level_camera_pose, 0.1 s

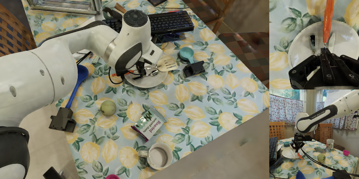R 25 675 444, 6 99 14, -26 -12 96, 4. Camera 717, 0 89 45, 100 0 0
R506669361506599514474488596004

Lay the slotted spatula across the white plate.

R506670362505599516474486596000
